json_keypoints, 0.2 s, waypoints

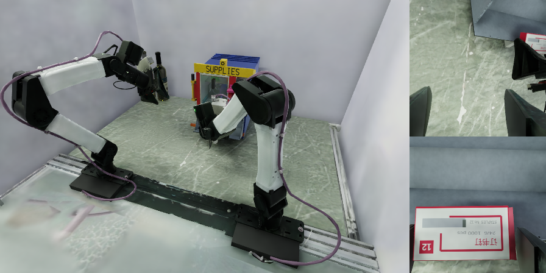R 331 -34 92, 94 5 -34, 5 -100 -1, 73. L 266 193 239, 72 -29 -63, 10 -85 52, 56. Camera -447 -266 627, 77 29 -58, 35 -94 0
{"right": {"points": [218.9, -40.0, 132.9, 329.0, 12.6, 91.9, 333.8, -80.3, 91.4]}, "left": {"points": [179.9, 228.0, 314.1, 270.3, 160.5, 258.4, 262.4, 224.9, 219.2]}}

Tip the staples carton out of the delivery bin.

{"right": {"points": [191.1, -68.3, 146.8, 301.3, -30.9, 98.1, 300.8, -108.7, 99.2]}, "left": {"points": [179.8, 228.0, 314.0, 270.2, 160.3, 258.3, 262.3, 225.2, 218.9]}}
